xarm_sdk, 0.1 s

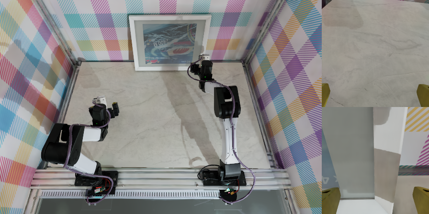R 678 -254 66, 95 -1 -33, -1 -100 0, 76. L 374 307 65, 87 18 -46, 20 -98 -1, 93. Camera -144 -10 951, 50 1 -87, 0 -100 -1
right.set_servo_cartesian([678.0, -254.3, 65.6, -179.9, -70.9, -0.7])
right.set_gripper_position(691)
left.set_servo_cartesian([373.6, 307.4, 65.3, -179.0, -62.8, 10.7])
left.set_gripper_position(850)

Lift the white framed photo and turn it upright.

right.set_servo_cartesian([688.2, -258.4, 58.8, -178.5, -70.2, -1.1])
right.set_gripper_position(681)
